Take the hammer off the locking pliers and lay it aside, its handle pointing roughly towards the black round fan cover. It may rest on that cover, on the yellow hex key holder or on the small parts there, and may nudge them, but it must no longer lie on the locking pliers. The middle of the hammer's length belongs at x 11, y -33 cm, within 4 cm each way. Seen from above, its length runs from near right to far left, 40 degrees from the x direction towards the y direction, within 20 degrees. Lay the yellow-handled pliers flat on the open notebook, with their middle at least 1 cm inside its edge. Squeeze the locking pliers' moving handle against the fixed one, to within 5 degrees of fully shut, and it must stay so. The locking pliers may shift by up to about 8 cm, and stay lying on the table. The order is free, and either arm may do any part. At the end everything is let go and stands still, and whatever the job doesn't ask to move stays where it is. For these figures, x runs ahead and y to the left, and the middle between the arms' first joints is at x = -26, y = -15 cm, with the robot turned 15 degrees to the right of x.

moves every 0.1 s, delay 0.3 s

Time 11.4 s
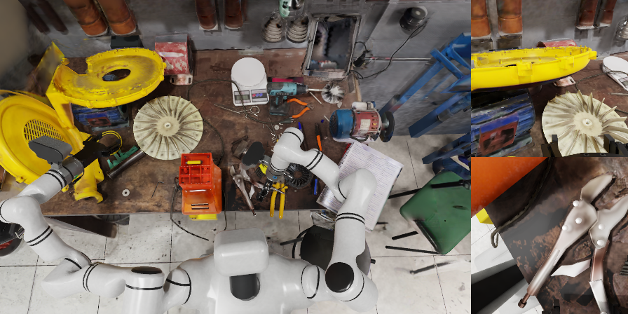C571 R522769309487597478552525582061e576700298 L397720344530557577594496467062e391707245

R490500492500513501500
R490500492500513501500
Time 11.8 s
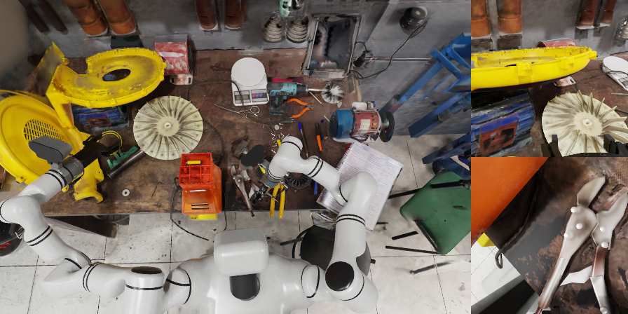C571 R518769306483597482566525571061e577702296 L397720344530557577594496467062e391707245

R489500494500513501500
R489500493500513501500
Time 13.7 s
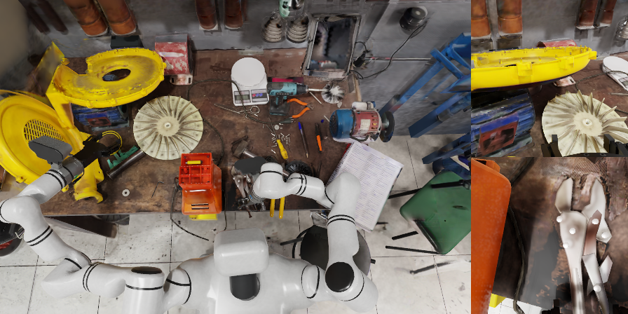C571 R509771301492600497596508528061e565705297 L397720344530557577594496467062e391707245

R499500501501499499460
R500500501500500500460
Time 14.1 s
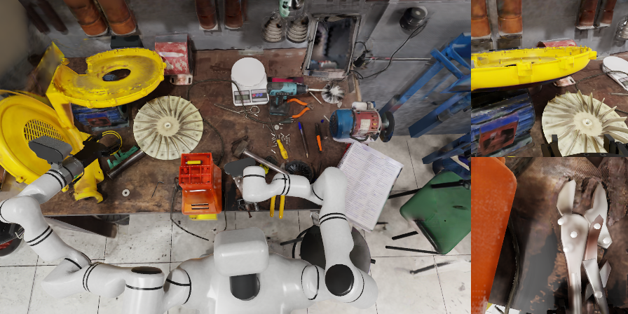C571 R509772302500600500595500531034e559703299 L397720344530557577594496467062e391707245

R500500500500500500468
hold
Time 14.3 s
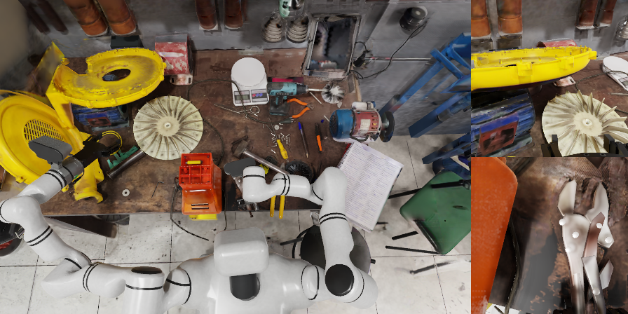C571 R509772302500600500595500531034e559703299 L397720344530557577594496467062e391707245

hold
hold
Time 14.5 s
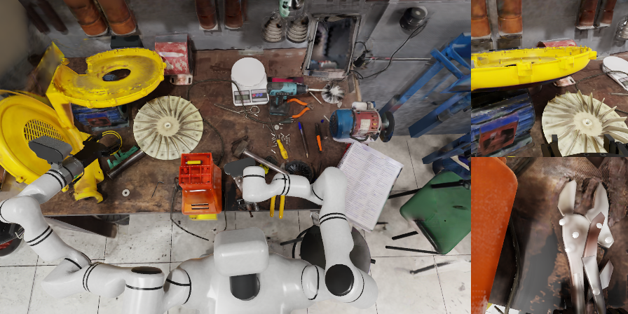C571 R509772302500600500595500531034e559703299 L397720344530557577594496467062e391707245

hold
R500500500500500500520
R500500500500500500520
R500500500500500500517
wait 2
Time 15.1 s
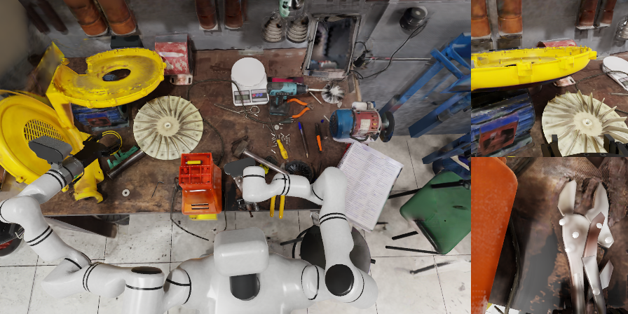C571 R509772302500600500595500531042e559703299 L397720344530557577594496467062e391707245

hold
hold
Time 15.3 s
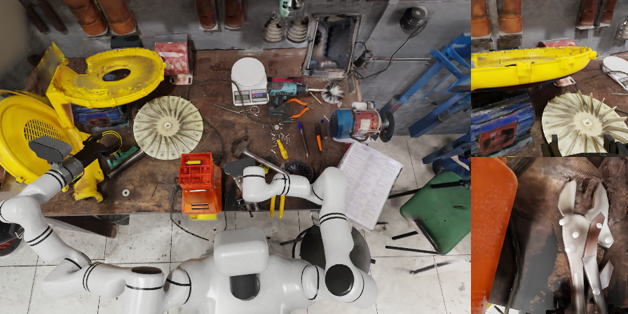C571 R509772302500600500595500531052e559703299 L397720344530557577594496467062e391707245

R500490500
R500481500
R507469502501504500500
R515462503501508500500
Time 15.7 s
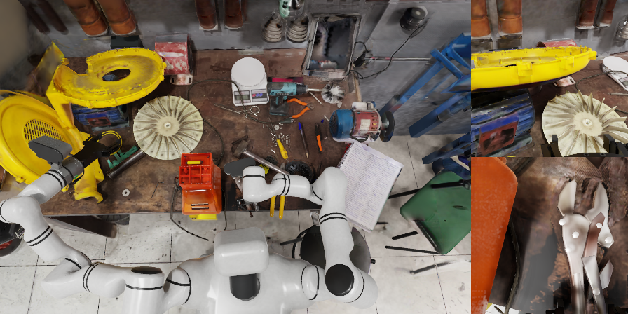C571 R509771301500600500595500531052e559702299 L397720344530557577594496467062e391707245

R531474506501515499506e527476507
R543489507500521499506e543482502
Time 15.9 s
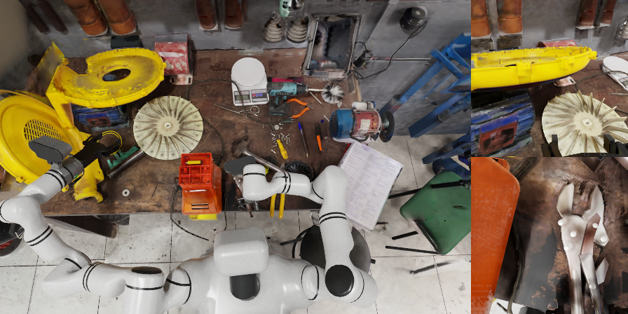C571 R510765301500600500596500528052e559700300 L397720344530557577594496467062e391707245

R548496508500523499507
R545499507500523500500
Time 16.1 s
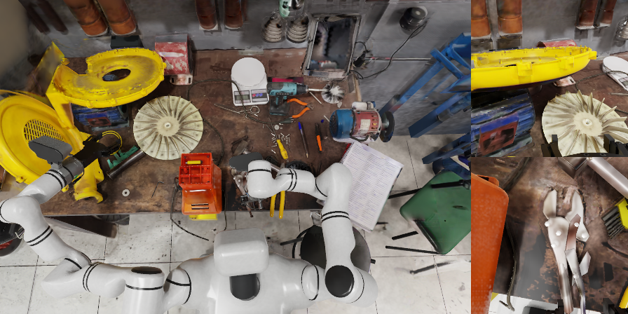C571 R515759302500600500598500518054e564696301 L397720344530557577594496467062e391707245

R534500504500516500500
R525500503500511500500e529486494
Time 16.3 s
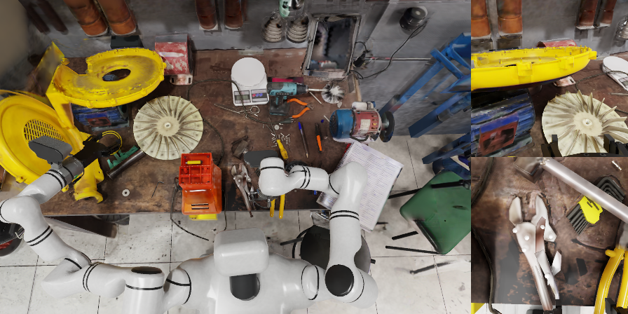C571 R523758303501600500600499505057e570694301 L397720344530557577594496467062e391707245

R512500501500505500500e517485497
R506499502
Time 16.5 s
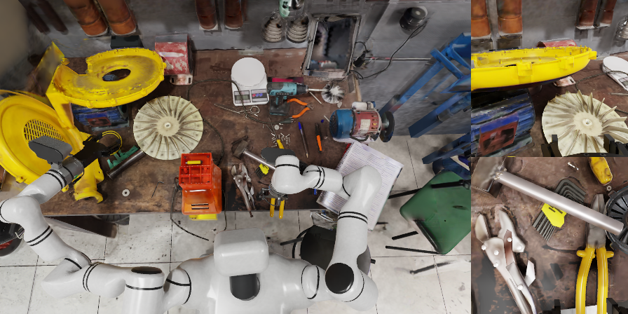C571 R531758304500600500599500490060e578694299 L397720344530557577594496467062e391707245

hold
hold
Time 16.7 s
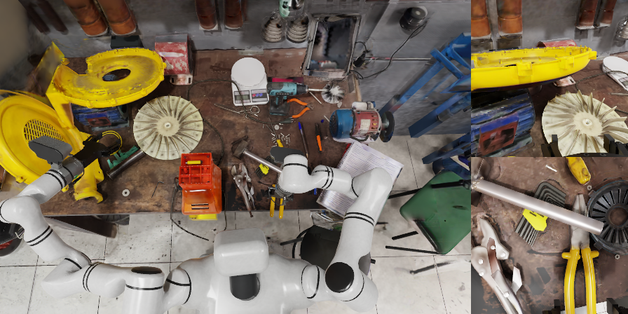C571 R535758304501600500599499483060e583691298 L397720344530557577594496467062e391707245

hold
R501506505
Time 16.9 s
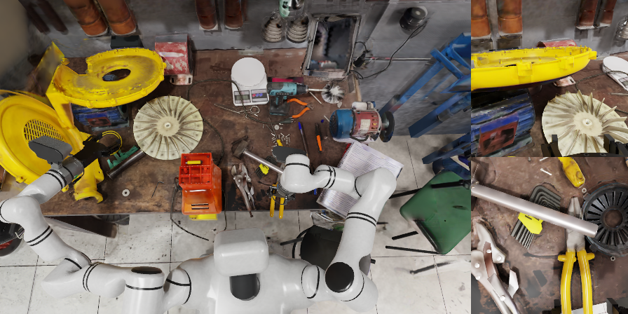C571 R535758304500600500599500483060e584691298 L397720344530557577594496467062e391707245

R502511511
R503518515
R503522516500500501500
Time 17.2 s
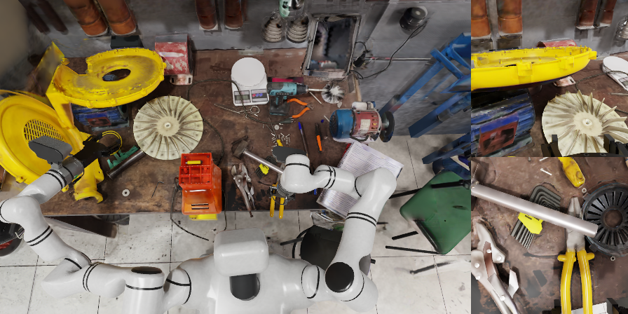C571 R536758305501600500599500483060e584691298 L397720344530557577594496467062e391707245

R502521510
R501519505
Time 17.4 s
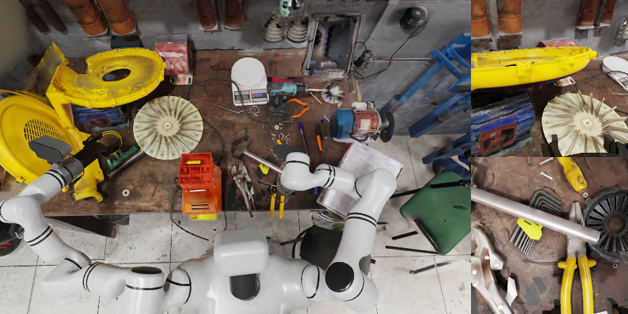C571 R536762308501600500599499484060e585693297 L397720344530557577594496467062e391707245

R500518502
R500517500
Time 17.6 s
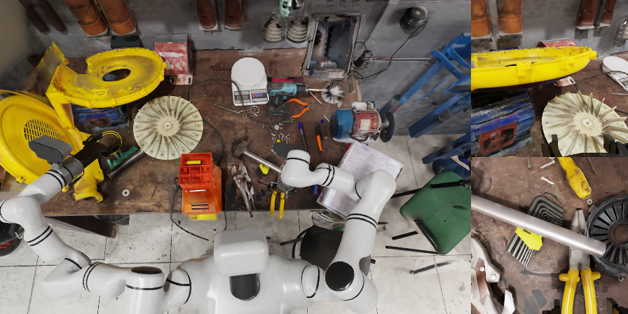C571 R537766311500600501599500484060e586695296 L397720344530557577594496467062e391707245

R500510499499500500460
R499503500499499500460
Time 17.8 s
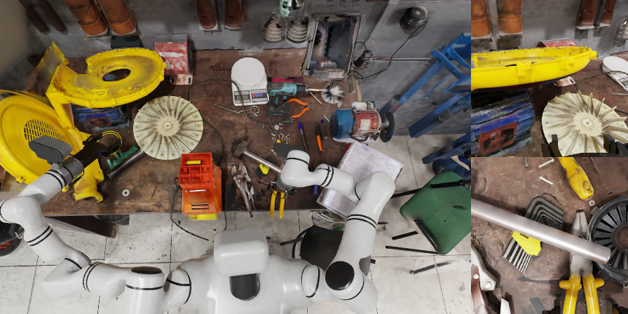C571 R537770311500600500599500484060e586697295 L397720344530557577594496467062e391707245

R499500501500500500460
R500500500500500500460
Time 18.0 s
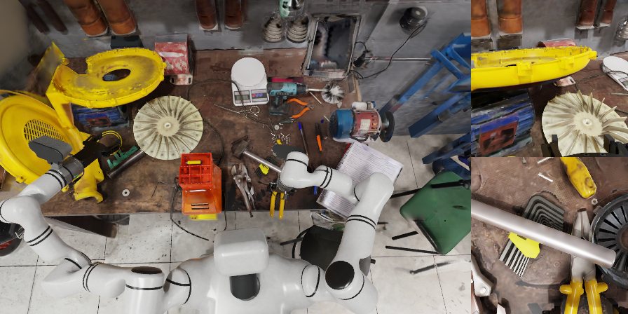C571 R537772311500600500599500484048e586698295 L397720344530557577594496467062e391707245

R500500500500500500460
R500500500500500500460
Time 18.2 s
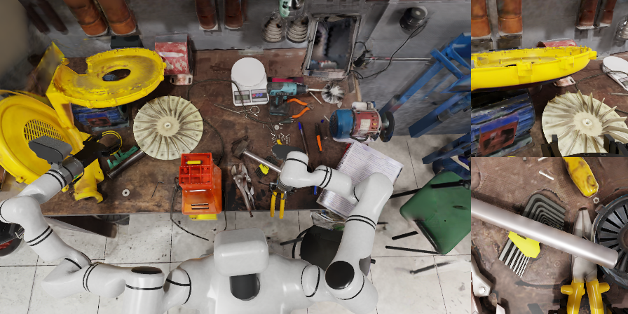C571 R537772311500600500599500484046e586698295 L397720344530557577594496467062e391707245

R497499490
R495498479
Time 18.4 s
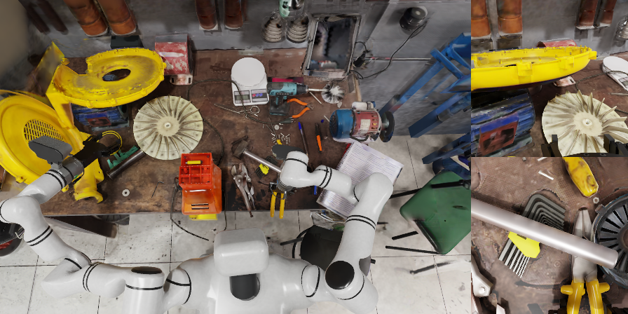C571 R537772311500600500599500484046e586698295 L397720344530557577594496467062e391707245

R492497464
R491496456
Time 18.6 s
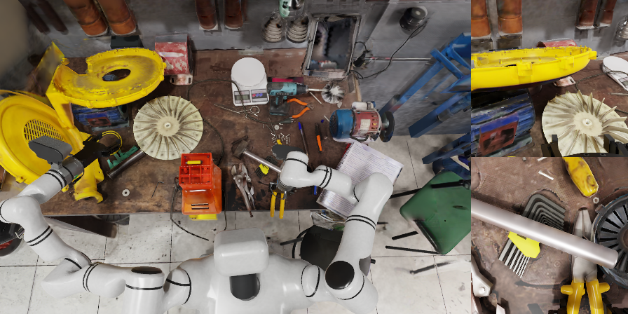C571 R537772310500600500599500483046e586698295 L397720344530557577594496467062e391707245

R493478467
R496460483
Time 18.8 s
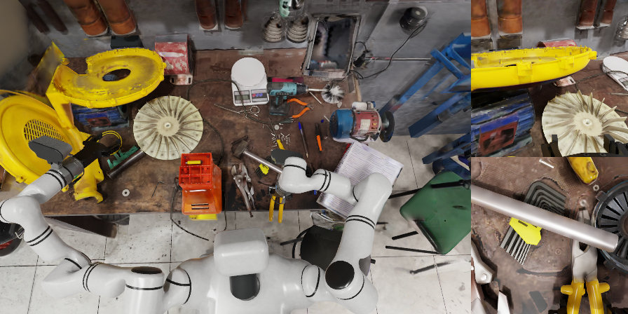C571 R535771304500600500598500482046e585699295 L397720344530557577594496467062e391707245

R498461498
R501470501e498467508
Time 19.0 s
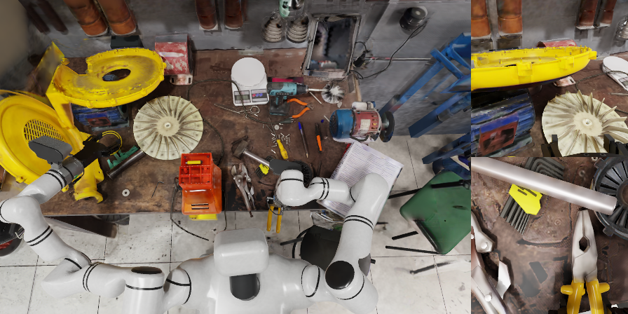C571 R534770296500600499598500483046e584699295 L397720344530557577594496467062e391707245

R501484502e501476505
R500494503
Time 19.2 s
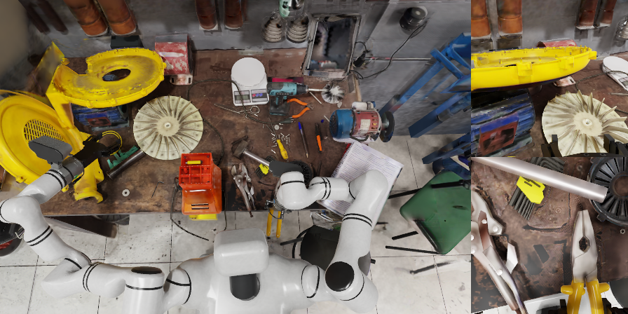C571 R532760294499600499599500484046e582694298 L397720344530557577594496467062e391707245

hold
hold
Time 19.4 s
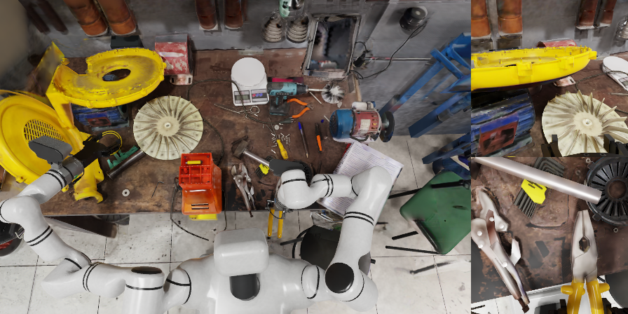C571 R533756294500600499599500484046e582690299 L397720344530557577594496467062e391707245

hold
R511499504
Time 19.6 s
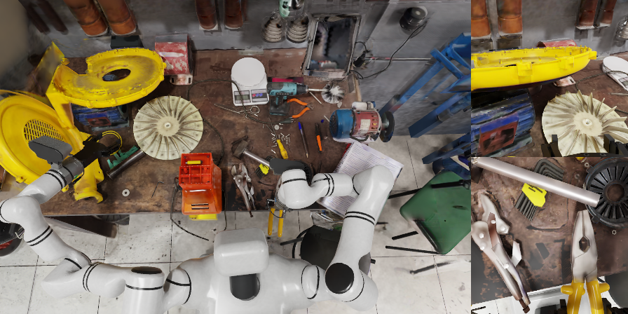C571 R533756294500600499599500484046e582689299 L397720344530557577594496467062e391707245

R521499508501501500490
R540500515501503499490
R553500520500504499490e553491472
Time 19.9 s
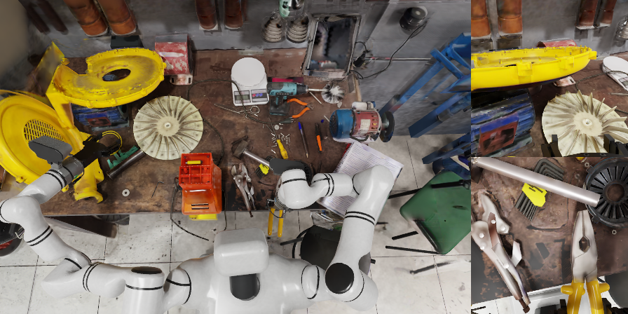C571 R533756294500600499599500485046e583689299 L397720344530557577594496467062e391707245

R562500523500506499490e555488464
R564500523500506500490
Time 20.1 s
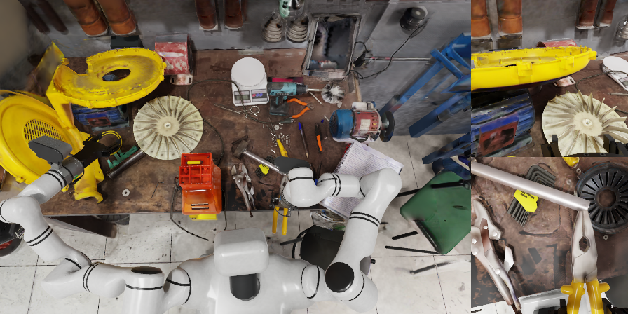C571 R540755297499600500599501485046e591688295 L397720344530557577594496467062e391707245

R566501522500507499490
R566500522500507499490
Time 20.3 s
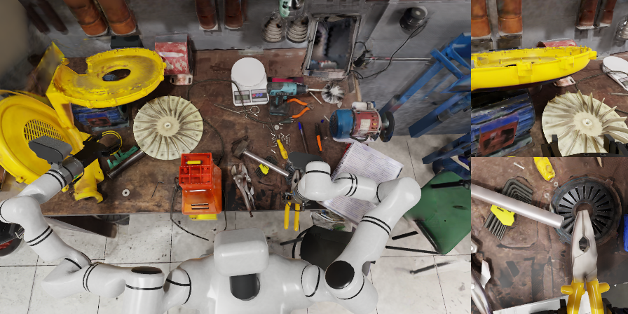C571 R552755302500600500599500484046e601686288 L397720344530557577594496467062e391707245

R565500522500506499490
R565500522500507499490
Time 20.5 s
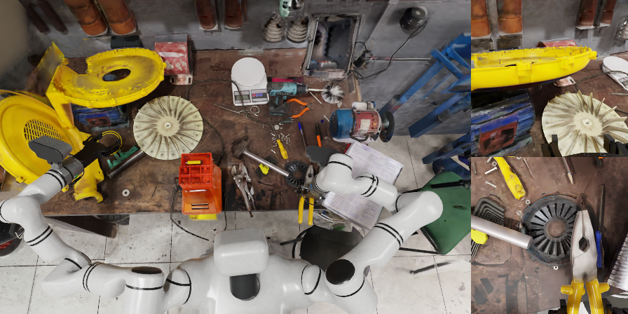C571 R566755306500600500598500481046e609685280 L397720344530557577594496467062e391707245

R563500522500507499490
R563500522500506500490
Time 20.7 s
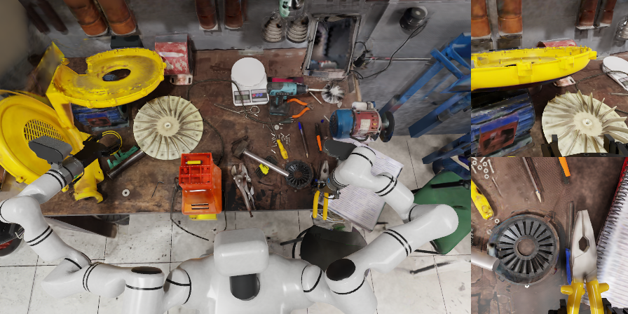C571 R579755311500600500598500479046e614683274 L397720344530557577594496467062e391707245

R553503518500505500490
R543507515500505499490
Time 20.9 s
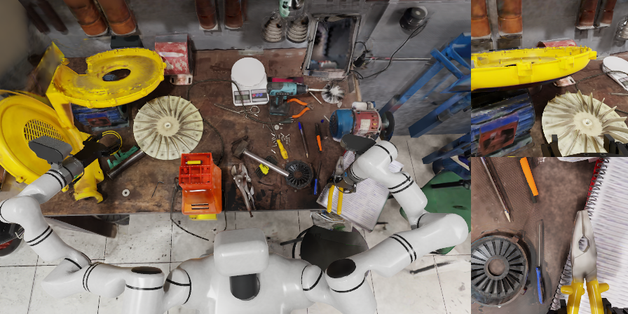C571 R592755315500600500597500476046e616682270 L397720344530557577594496467062e391707245

R525514509
R513518505
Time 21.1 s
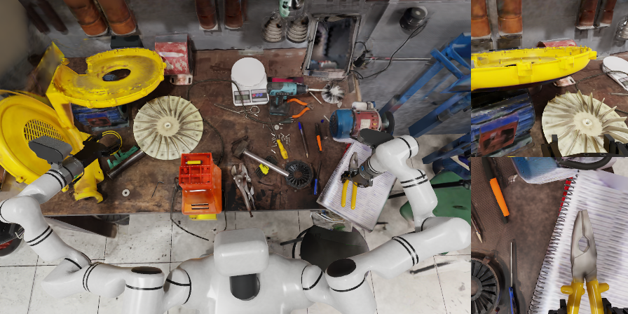C571 R604756319501600500596499473046e617681269 L397720344530557577594496467062e391707245

R504519502
R503520500
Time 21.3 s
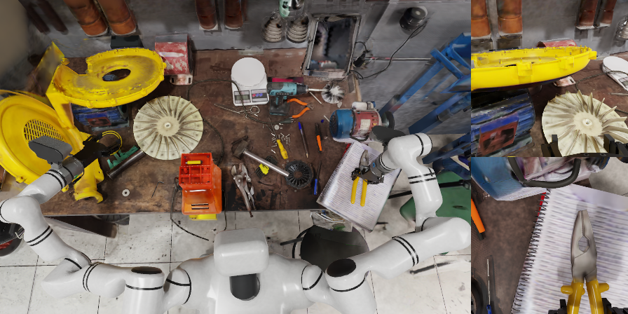C571 R610758321502600500596498471046e617682269 L397720344530557577594496467062e391707245

R501512500
R500504499
